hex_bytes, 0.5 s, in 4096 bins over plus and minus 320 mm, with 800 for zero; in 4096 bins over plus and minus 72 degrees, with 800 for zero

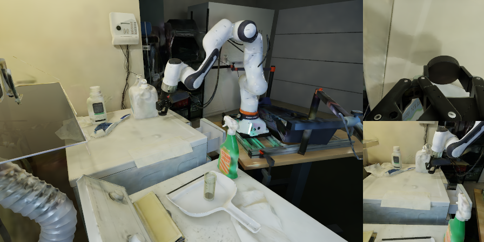R -122 429 1153, -26 94 23, -67 0 -74, 50. Camera 482, 0 39 92, 100 1 0

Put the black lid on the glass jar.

83B8217DE7FB8017E7E38
